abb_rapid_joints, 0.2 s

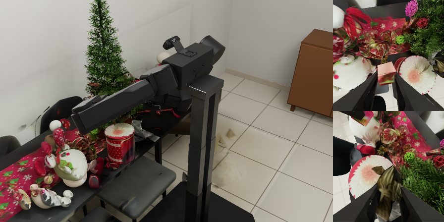R joints -22 -5 50 -95 -22 11 76, 445 170 989, 21 57 -80, 92 -39 -4, 38. L joints 63 -77 -94 128 85 44 -34, 449 333 1036, 46 -6 -89, -14 -99 0, 36. Torso joints 0. Base. Camera -718 1191 2069, 52 -64 -56, -78 -63 0
T_ROB_R: MoveAbsJ [-22.1,-4.6,50.1,-94.9,-21.9,10.6,75.8], vmax, fine, tool0;
T_ROB_R: g_MoveTo 38.0;
T_ROB_L: MoveAbsJ [62.6,-77.2,-94.3,128.2,85.2,44.1,-34.2], vmax, fine, tool0;
T_ROB_L: g_MoveTo 36.4;
Set_torso [0.0];
Set_base [0.0,0.0,0.0];

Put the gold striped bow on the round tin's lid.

T_ROB_R: MoveAbsJ [-25.8,-6.2,54.8,-89.6,-22.9,6.6,72.8], vmax, fine, tool0;
T_ROB_R: g_MoveTo 31.7;
T_ROB_L: g_MoveTo 31.5;
